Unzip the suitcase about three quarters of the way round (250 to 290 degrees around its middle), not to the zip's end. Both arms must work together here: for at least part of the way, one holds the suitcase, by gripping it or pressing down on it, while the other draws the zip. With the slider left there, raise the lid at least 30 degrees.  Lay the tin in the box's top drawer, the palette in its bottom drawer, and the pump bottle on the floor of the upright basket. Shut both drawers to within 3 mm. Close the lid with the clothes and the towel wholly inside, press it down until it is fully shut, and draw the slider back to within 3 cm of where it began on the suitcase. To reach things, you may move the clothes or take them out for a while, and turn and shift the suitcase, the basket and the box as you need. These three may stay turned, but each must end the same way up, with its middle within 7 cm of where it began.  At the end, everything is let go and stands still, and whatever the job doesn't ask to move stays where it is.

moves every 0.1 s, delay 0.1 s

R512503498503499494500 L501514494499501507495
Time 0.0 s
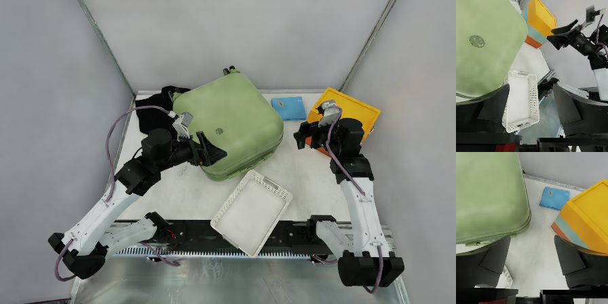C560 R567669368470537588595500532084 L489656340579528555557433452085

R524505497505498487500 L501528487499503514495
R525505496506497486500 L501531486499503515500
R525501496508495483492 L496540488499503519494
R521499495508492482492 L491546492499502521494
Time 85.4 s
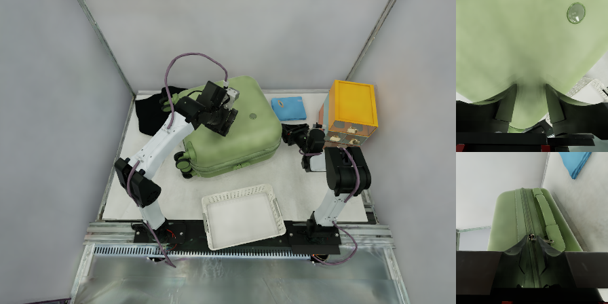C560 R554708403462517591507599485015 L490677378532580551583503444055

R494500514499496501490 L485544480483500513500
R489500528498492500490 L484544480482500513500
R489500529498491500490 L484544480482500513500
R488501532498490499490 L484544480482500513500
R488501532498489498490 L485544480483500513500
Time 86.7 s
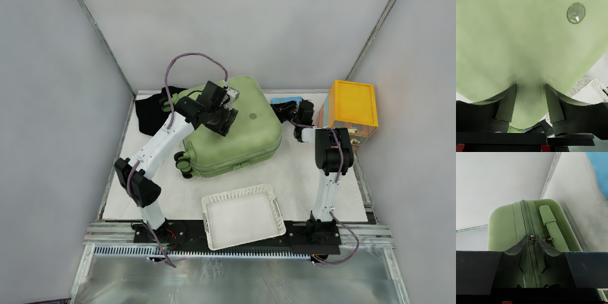C560 R543708432448520583509598481015 L490677378532580551583503444055

R488504536 L485544480483500513500
R490505530 L485544480482500513500
R493505519 L484544480482500513500
R494506515 L484544480482500513500
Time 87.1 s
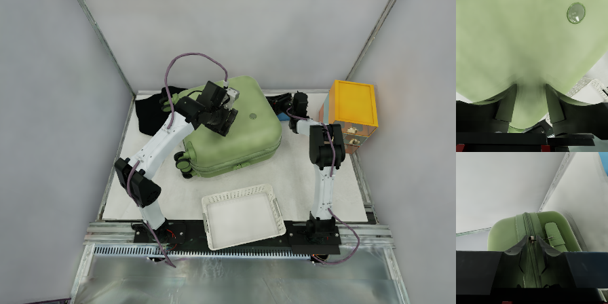C560 R539708444448520583509598482015 L490677378532580551583503444055

R495506513 L485544480483500513500
R495506514 L485544480483500513500
R495506512 L485544480483500513500
R496507510 L485544480483500513500
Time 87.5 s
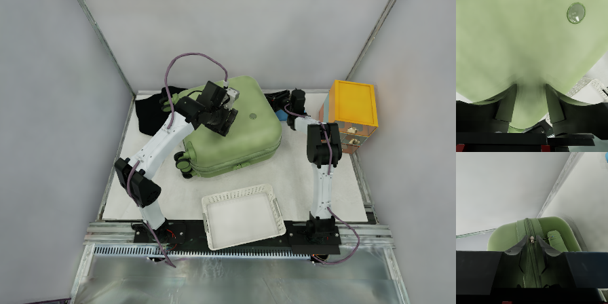C560 R538708448449521583509598482015 L490677378532580551583503444055

R496507509 L484544480482500513500
R496507509 L484544480482500513500
R496507509 L484544479482500513500
R496507507 L485544480483500513500
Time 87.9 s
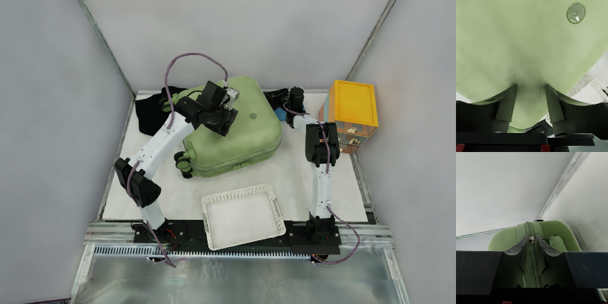C560 R537708451449521583510598482015 L490677378532580551583503444055

R497507504 L485544480483500513500
R498507501 L485544480483500513500
R499507500 L485544480483500513500
R499507500 L484544480482500513500
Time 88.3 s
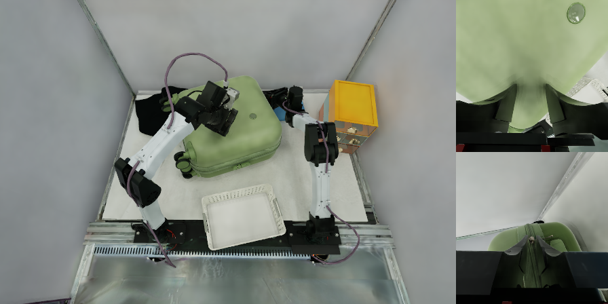C560 R537708452449521584510598482015 L490677378532580551583503444055

R499507500 L484544480482500513500
R499507500 L484544479482500513500
R499507500 L485544480483500513500
R499505500 L489533485487500510500
R498504500 L492523491491500507500
R498502501 L495513495495500504500
R498500501 L498503500499500502500
R498501501500499500515 L496489497499499501500
R498501500500499500515 L494475494498499500500
R498501500500499500514 L494471494
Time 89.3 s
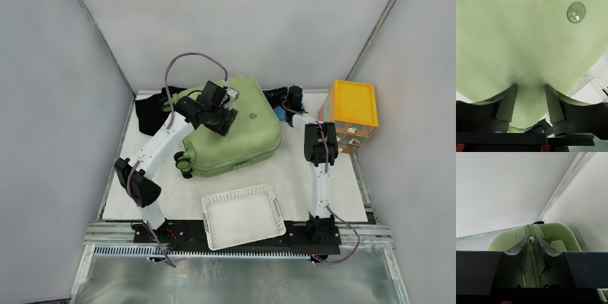C560 R537709453450521584510598481021 L490676377531580551583503444055

R499495499 L491471496498495493506
R499494498 L487481497496491488506
R513491495503499497500 L479491494494488484508
R527487492504501495500 L471489491496486480500
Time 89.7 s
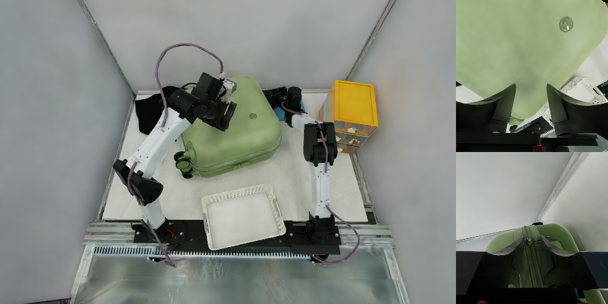C560 R537710453451522584510597480029 L489669377535579551585497447061

R531486491504501494500 L476486489499489482500
R539487493507505488500 L479478491503489478500
R548487499510509483500 L482478494504489476500
R555488502512513478500 L476485494502488475507
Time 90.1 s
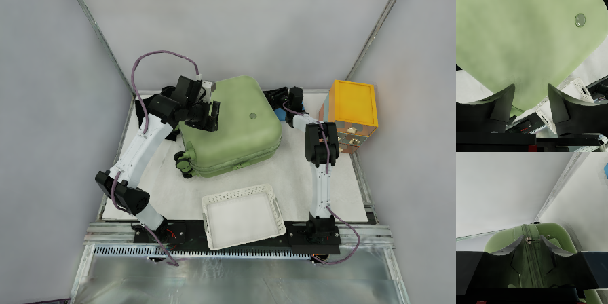C560 R539710451452523584515597482029 L479668373539576552590482459064

R560488505513517476500 L473484494502486474507
R556479505516517475500 L475481495503487473508
R547464505519515475500 L477481494504487472500
R545454506523514474500 L478482494504488472506
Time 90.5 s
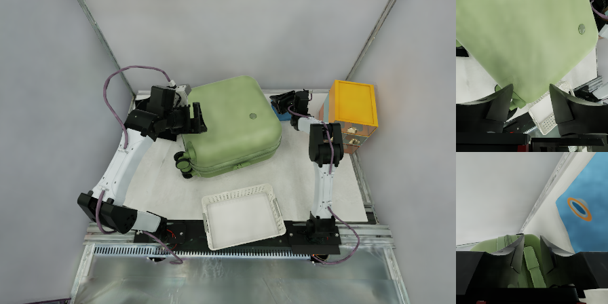C560 R553719452470531590534592479029 L468667370545568558589462475072

R545451507525514474500 L478484494503488473500
R548454507523515474480 L480488492502489473506
R551459506520517475480 L480491490502490473500
R553458506516518475485 L479498486500493473500
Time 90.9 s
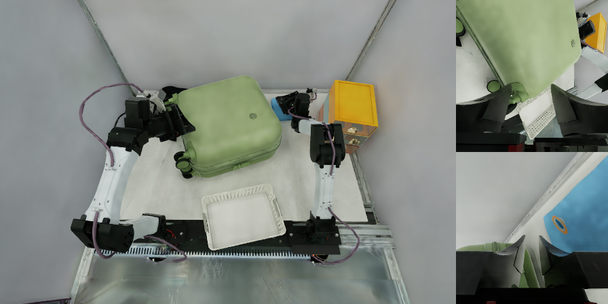C560 R562720453486529595553583483017 L458666367550557566580441490078

R553456506514519475500 L478501484499495472500
R552453506512520475500 L478506483498497472500
R551451505511521475500 L480511482497498472500
R550450506510521476500 L480513481497499472500
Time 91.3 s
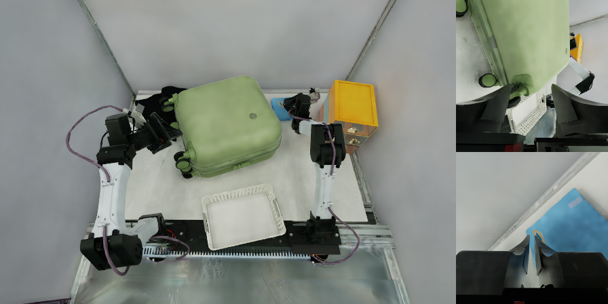C560 R573723453508528596568568474008 L448671363554547570563423503079

R549448506510521476500 L480513481498500472500
R548447508510521476500 L481515484498500473500
R547449508510521476500 L484518486498501473500
R541455507509518479500 L496522488498503478500
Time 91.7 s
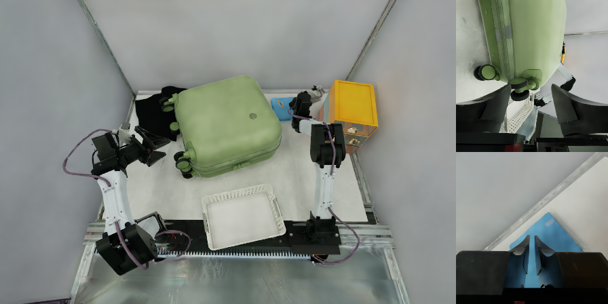C560 R585720454531524592577551461008 L438679358558538572541410515079

R533464505508516482500 L505526489498504482500
R527474504506513485500 L512527489499504486500
R524477503506512487500 L513527490499504488500
R526477503506514486492 L509515493501503492500
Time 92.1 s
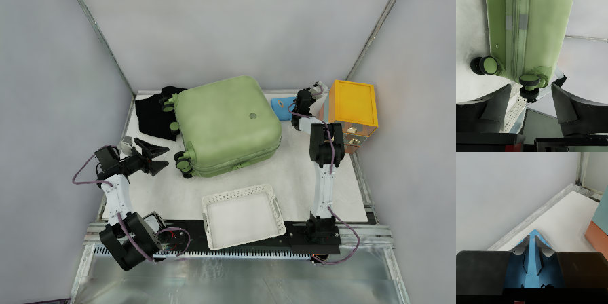C560 R594717455548518586578536449008 L438690355564532570524405522079

R530476503505517484492 L505502497503503495500
R534475502503520483500 L503494500505503498500
R537476499501522483500 L503493499504502498500
R537475496499523484500 L503495499503502498500
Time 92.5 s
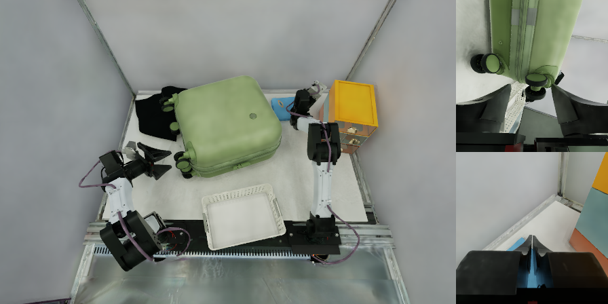C560 R602719455562513577574522436000 L439693354565530569520405523079

R537475495499523485500 L503495498503502498500
R528476495500517489500 L503497498502502498500
R526479496500516490500 L503498498
R524482496499515491500 L502499498
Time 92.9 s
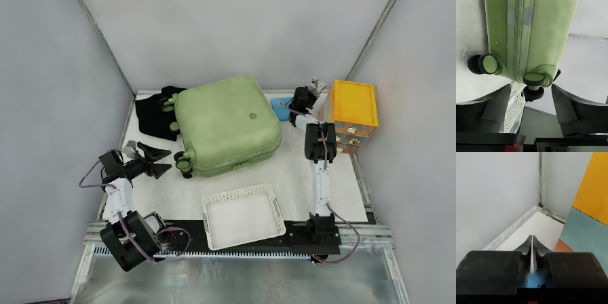C560 R610717454577508563563507423000 L439692354566528569519404520079

R524481499500515492500
R522483500500512494500
R520483501501510496500
R518483502501508497500
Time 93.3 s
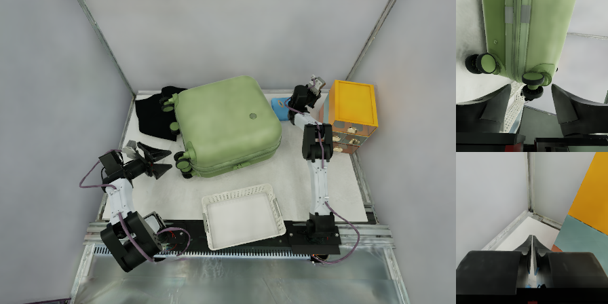C560 R614717455585504553553500415000 L440692353567527569519404519079

R517483503501507498500
R517485503500507498500
R516487503500506498500
R514489502500504499500
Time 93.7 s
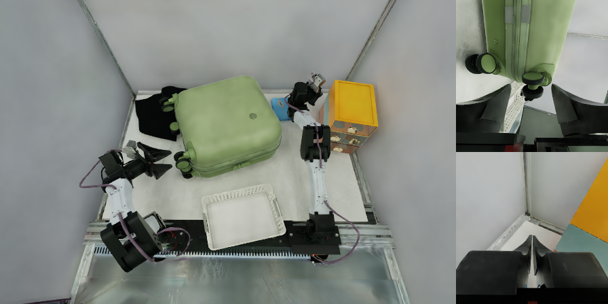C560 R616715456588502547547498412000 L440692353567527569519404519079

R512490500
R512489499
R511487500503501500500
R511486500504501500500
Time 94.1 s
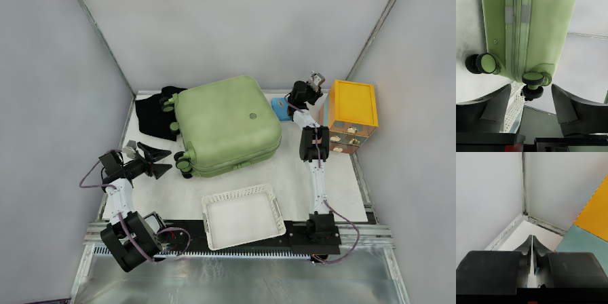C560 R616716456589503545545494411000 L440692353567527569519404519079

R511485501504501500500
R510486500504501500500
R509488500504500500500
R505492500
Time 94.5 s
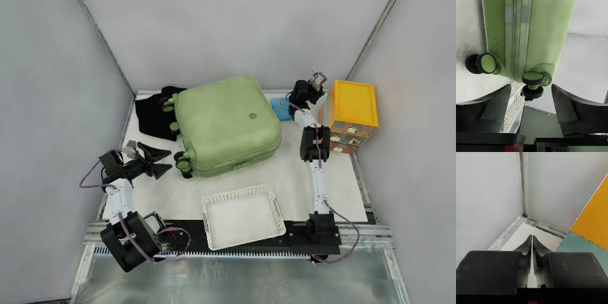C560 R619714456590503544544496410000 L440692353567527569519404519079

R500493501
R497493501
R496494501
R496494501
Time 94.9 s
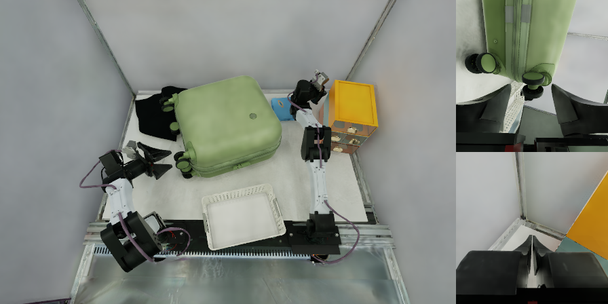C560 R620714456590502543543497410000 L440692353567527569518404520079

R497494501
R498492501
R499491501
R499491501
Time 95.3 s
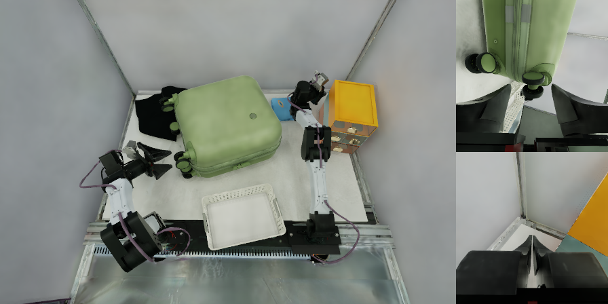C560 R620714456590502544544497410000 L440692353567527569518404520079

R500494500
hold
hold
R500502500
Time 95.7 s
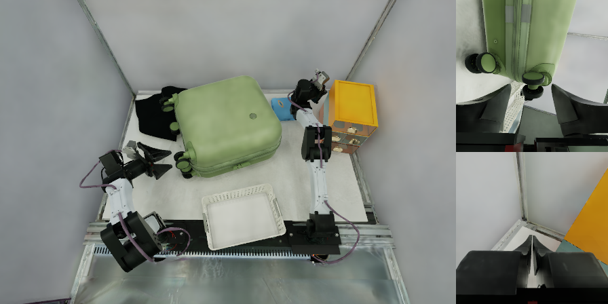C560 R620712456590502544544498410000 L440692353567527569518404520079

R500503500
R500503500
R500502500
R500502500
R503503494499502500500 L510502497500502500500
R507504489499504500500 L520502494500503500500
R510504484499505500500 L528502492501504500500
R511499482501507500500 L529498493502503501500
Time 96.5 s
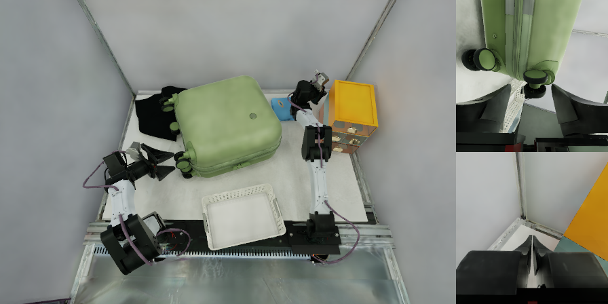C560 R620714455590503544544496410000 L444694351570528566519404521079

R510494476502509499500 L526496497503501500500
R509491471502512499500 L525497498502501500500
R506493467501514499500 L517497501
R504493466502515500500 L510496504
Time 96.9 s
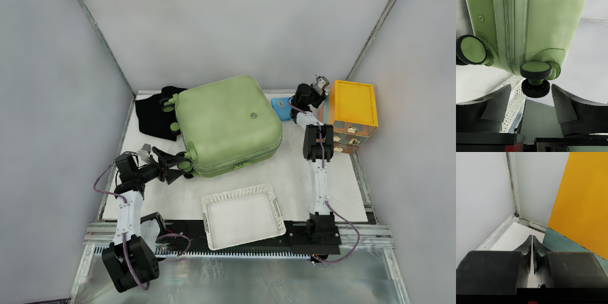C560 R621715449592502540540494409000 L454694347574527561521404518079

R502494466501515500500 L499494508501495500500
R502496462500517500500 L497495508502495500500
R505497468499516500500 L497496507502496500500
R505499468499516500500 L497496506502497500500
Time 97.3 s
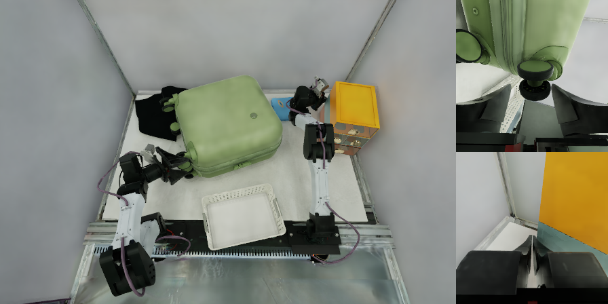C560 R619714444593501536536497407000 L456694347573528562520404519079

R505500469498515501500 L498495505
R503501468498515501500 L498495505
R504501472497514501500 L498495504
R504501474498514501500 L498496504
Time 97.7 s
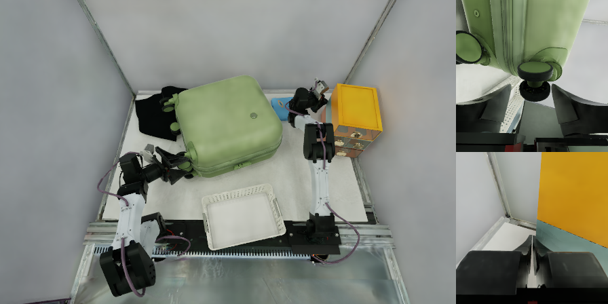C560 R619713440595500531531498405000 L456694348573528563520404519079

R504502475497513501500 L499497502
R503503474496513501500 L500498501
R502503473496513501500
R502503473496513501500
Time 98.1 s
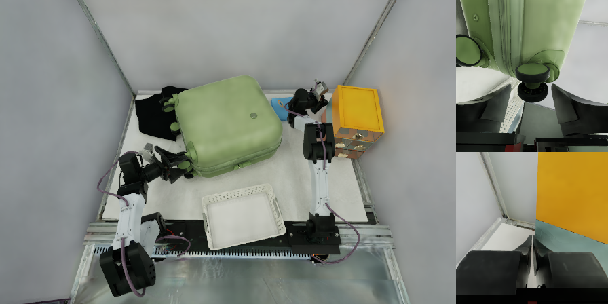C560 R618712438596500528528499404000 L455693348572527564520404518079

R503504476496512501500
R504504479496511501500
R504504482496510501500
R504504483496509501500
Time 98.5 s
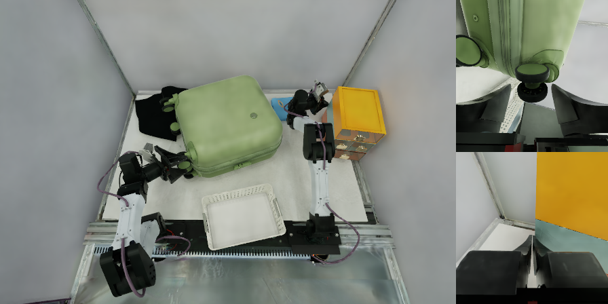C560 R618712435597500525525499403000 L455693348572527564520404518079

R504505483495509501500
R504505484496509501500
R504505485496508501500
R504505487496507501500
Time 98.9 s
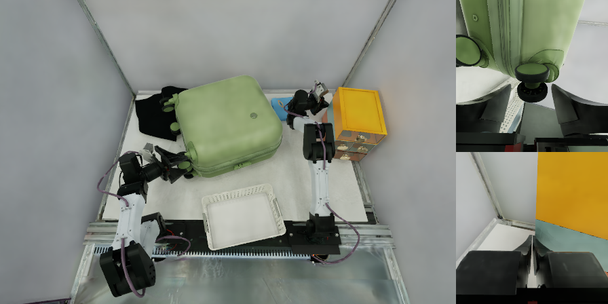C560 R618712434597500523523498403000 L455693348572527564520404518079

R503504491497505501500
R503503494498504500500
R503503496498502500500
R502503498
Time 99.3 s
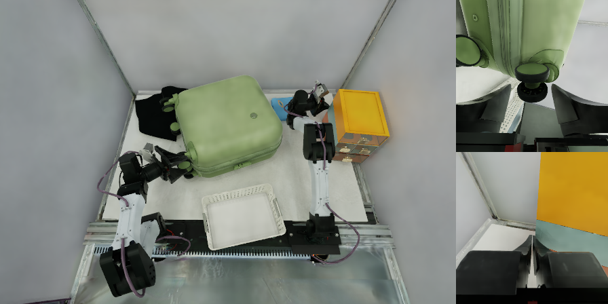C560 R618712431598501518518496402000 L455693348572527564520404518079

R502503500
R502503501
R502503501
R501503501
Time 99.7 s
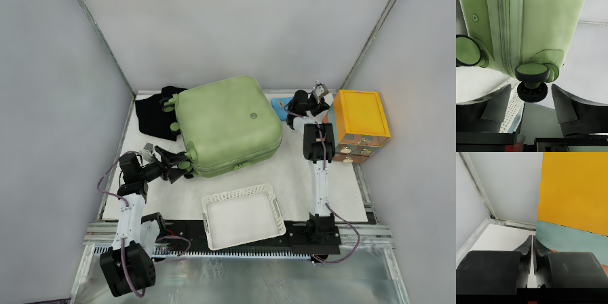C560 R618712431599501517517496402000 L455693348572527564520404518079

R501503502
R502503502
R502502502
R501502502
R501502502
R501502502
R501502502
R500502502
R500502502
R499502501 L499500500500500500460
R499502501 L499500500500500500460
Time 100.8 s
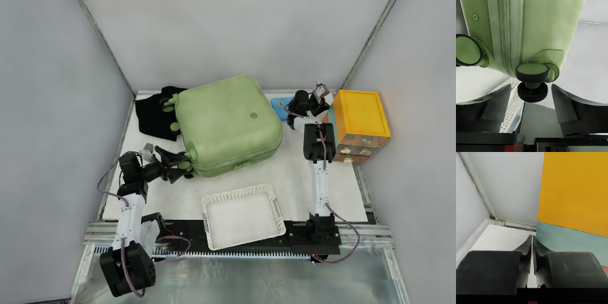C560 R619712431598501517517496402000 L455693348572527564520404518074

R499502501 L499501501500500500460
R499502501 L498505501498499500460
R498502501 L498505501498499500460
R498502501 L498505501499499500460
